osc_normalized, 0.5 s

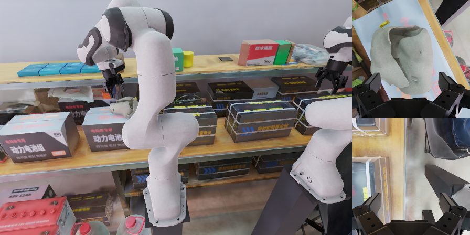R 255 -501 417, 0 -1 -100, -100 -2 0, 85. L 503 568 342, -9 -18 -98, -89 45 0, 85. Camera -493 359 837, 82 -11 -57, -13 -99 0

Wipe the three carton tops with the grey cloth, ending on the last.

[0.000, 0.000, 0.003, 0.000, 0.000, 0.000, -1.00, 0.000, 0.000, -0.022, -0.001, 0.002, 0.007, -1.00]
